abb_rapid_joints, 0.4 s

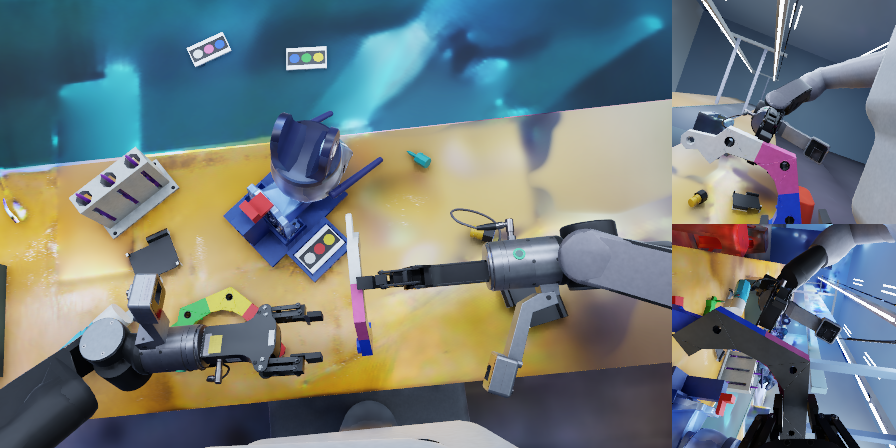R joints 74 74 -119 -119 -55 -24 -37, 238 -24 229, 2 100 -8, -8 8 99, 22. L joints 2 68 54 -109 -64 -23 -57, 184 54 187, -2 -100 10, -92 5 38, 49. Camera 151 -13 854, 25 3 -97, -9 -99 -6
T_ROB_R: MoveAbsJ [74.4,73.8,-119.3,-118.5,-54.7,-24.2,-37.1], vmax, fine, tool0;
T_ROB_R: g_MoveTo 22.0;
T_ROB_L: MoveAbsJ [1.8,68.5,53.5,-108.9,-63.6,-23.5,-57.5], vmax, fine, tool0;
T_ROB_L: g_MoveTo 48.6;

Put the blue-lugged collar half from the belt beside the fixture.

T_ROB_R: MoveAbsJ [73.6,72.9,-119.4,-118.1,-54.8,-23.5,-38.5], vmax, fine, tool0;
T_ROB_R: g_MoveTo 0.0;
T_ROB_L: g_MoveTo 49.0;
